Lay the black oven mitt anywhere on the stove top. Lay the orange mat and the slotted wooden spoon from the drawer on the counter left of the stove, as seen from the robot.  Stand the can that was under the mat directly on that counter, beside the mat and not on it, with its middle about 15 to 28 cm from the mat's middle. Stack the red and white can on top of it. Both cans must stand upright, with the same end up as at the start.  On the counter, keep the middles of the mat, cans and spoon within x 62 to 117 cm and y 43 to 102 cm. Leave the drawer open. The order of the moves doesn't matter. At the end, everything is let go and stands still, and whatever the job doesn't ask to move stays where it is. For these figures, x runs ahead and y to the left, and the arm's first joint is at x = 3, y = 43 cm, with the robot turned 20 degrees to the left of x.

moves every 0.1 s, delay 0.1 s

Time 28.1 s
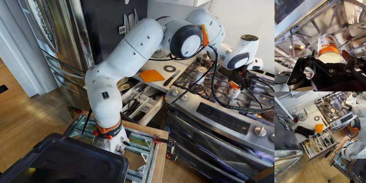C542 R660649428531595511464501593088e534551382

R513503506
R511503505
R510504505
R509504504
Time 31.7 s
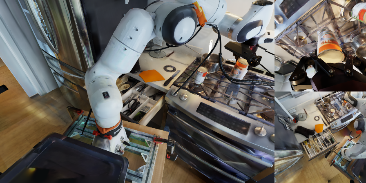C542 R657615431531594512465500594075e526538380

R502501501
R502501501
R502501501
R502501501
R502501501
R502501501
R502501501
R494501508500498500490
R486500516500497500490
R471500529500494500490
R458499538500492500490
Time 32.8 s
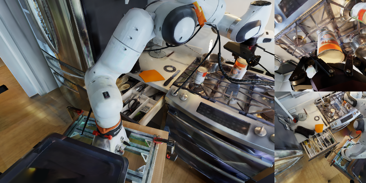C542 R655615435531594513463500593075e524537381

R443497547500489501490
R432494552500488501490
R426494553500487501490
R423495553500487501490
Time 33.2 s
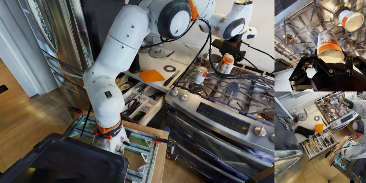C542 R640616453530594516452500588075e518533384

R423497551500486501490
R425500550500486500490
R426502549499487500490
R428504549499487500490
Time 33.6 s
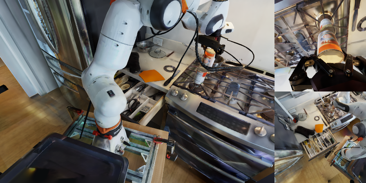C542 R619616472527594521439500580075e510528387

R429506549500487500490
R430507550500486500490
R432509549500486500490
R433510550500487500490
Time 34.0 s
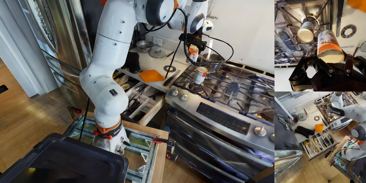C542 R601619488524594524430500571075e505526390

R434512550500487500490
R435513551500487500490
R437517553500487500490
R439520555500487500490
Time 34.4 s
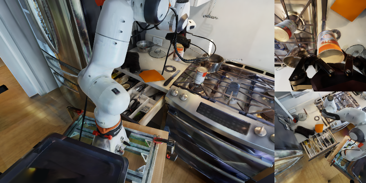C542 R579623504520594527420500560075e501527394

R441523557500487500490
R443524559500487500490
R445523562501487500490
R446523564501486501490
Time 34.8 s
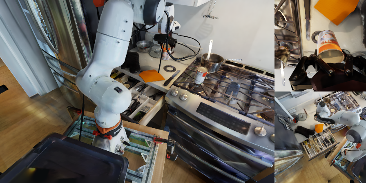C542 R559630520517594528412501548075e499530401

R448528564501487501490
R450534563501488501490
R458547556501491500490
R465558549501493500490
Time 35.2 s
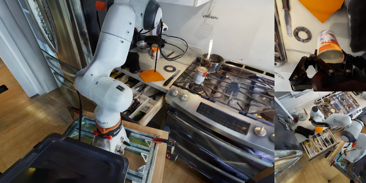C542 R538640538512594531406501535075e498540412

R478560538501496500490
R490558529
R500545520
R505532514
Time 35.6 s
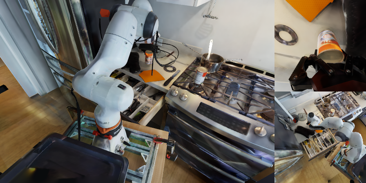C542 R530659546510595531405500531075e498550420

R506516511
R506504509
R504498508
R503498506
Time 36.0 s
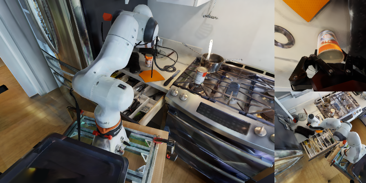C542 R531663547510594532405500531075e498555422

R502499505500500500514
R502500504500500500513
R502501504500500500513
R501503501499500500507
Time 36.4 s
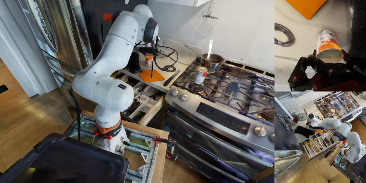C542 R532661549511594533405500531088e498555422

R499508498
R499509496
R499508496
R500504497
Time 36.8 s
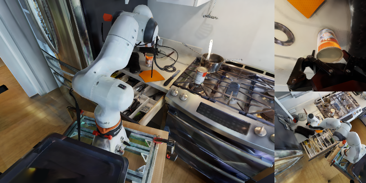C542 R532662549511594533405500531088e498555423

hold
hold
R500498500
hold
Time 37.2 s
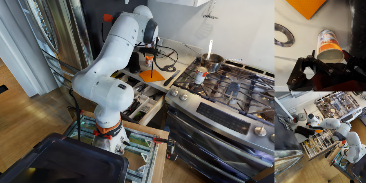C542 R532663549511594532405500531088e498556423

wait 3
R499490496
R498481493
R494466487
R490454480499501501500
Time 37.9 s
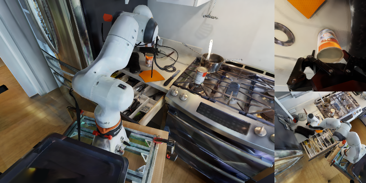C542 R532661549511594532405501531088e498555422

R467459474496507504500
R444468469492514507500
R423483469490519509500
R413494471489522509500
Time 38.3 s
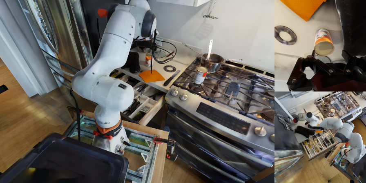C542 R521649545511596526409499541088e492547420

R413501472489524509500
R418503473489525509500
R424503475489524509500
R428502476489524509500
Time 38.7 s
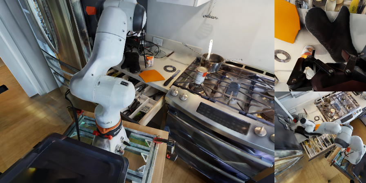C542 R494651540508599512421499561088e482543420

R437500480491522508500
R444499484492520508500
R456499488494516507500
R466499491495513506500
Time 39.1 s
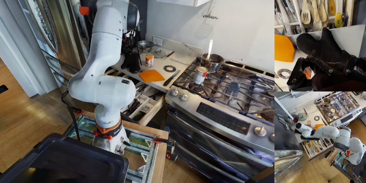C542 R477651536504600503433500574088e476543421

R480499494497508504500
R489500496498505504500
R495500498499503503500
R496501498499503503500
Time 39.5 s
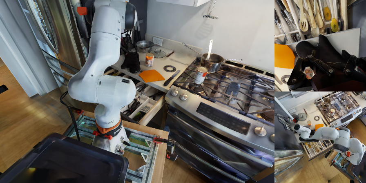C542 R471651534502600500438501579088e474543421

R496501498499502503500
R495501498499502503500
R496500499
R498500500
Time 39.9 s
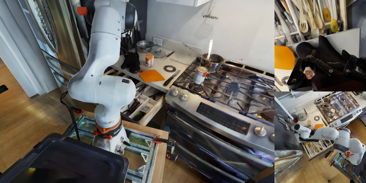C542 R471651534500600500440500580088e474543421

hold
hold
hold
hold
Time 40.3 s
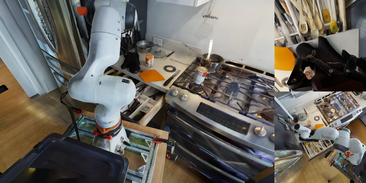C542 R470651534499600499440500580088e474543422

R501510500
R502519500
R503535500
R504546501
R504555502
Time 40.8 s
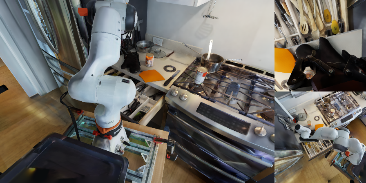C542 R471658533499600497440502580088e475546423

R503559503
R502553503503498500500
R502544504503498499500
R502532505503497499500
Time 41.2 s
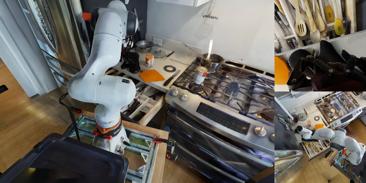C542 R471673532498600497441501581088e475552427

R502523506503497498500
R502512507503497498500
R502506507503497498500
R502502507503497498500
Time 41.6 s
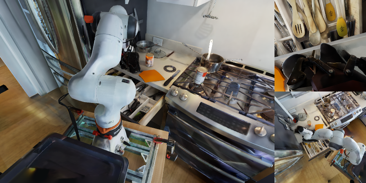C542 R471680532497600497441501581088e476556429

R502500506503497498500
R502500505503497498500
R502501505503497498500
R501501503502497498460
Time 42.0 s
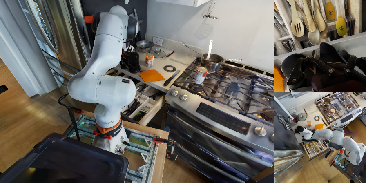C542 R472680533498600498441500580088e476556429

R501502501501498499460
R501501500501499499460
R501501500500500500460
R500501499500500500460
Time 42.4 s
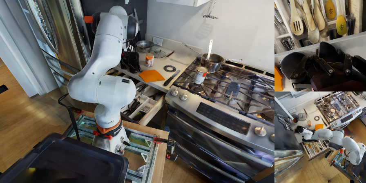C542 R472680534499600499439500579068e475557429

R500501499500500500460
R500500499500500500460
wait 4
R495499492
R490499485
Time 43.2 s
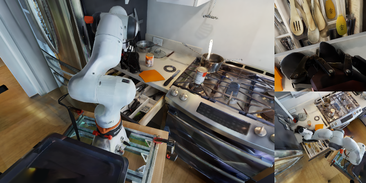C542 R472681534499600500439500579068e475556429

R483498474
R475497464
R474497460498501500460
R475498459497502500460
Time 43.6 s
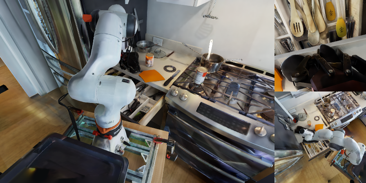C542 R468680530500600502437498578052e474553428

R483500467497503500460
R491500475498503500460
R497499484498503500465
R500495491499503500474
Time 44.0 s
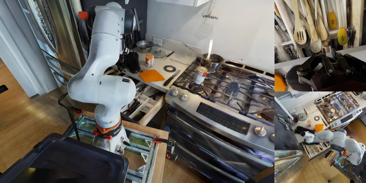C542 R463682523500600500437500578017e472549426

R500500500500500500483
R500500500500500500492
hold
hold
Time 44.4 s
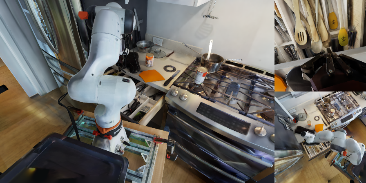C542 R464682523500600500437500577000e472548425

Re501500500
Re500500500
Re500500500
Re500500500
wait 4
R500489500
R500478500
R503460503500498500540
R506445505499496500540
R513439510498492500540
R518440516498488501540
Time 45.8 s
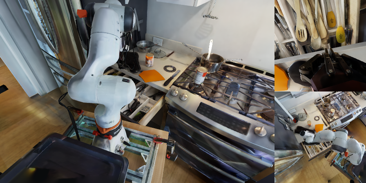C542 R465673525501600501435499576016e473546423

R518451517498487502540
R516464517497488502540
R508480511497492502540
R501490506497495502540
